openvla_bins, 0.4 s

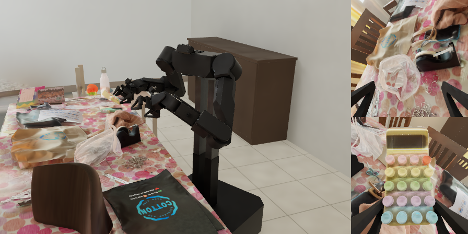R -347 -106 2026, -65 51 -56, -75 -56 36, 69. L -180 -27 1712, -81 35 48, 58 35 73, 99. Base. Camera 778, 0 -94 -34

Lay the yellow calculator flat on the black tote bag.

136 138 98 157 79 131 71 116 113 149 104 143 154 252 128 128 128
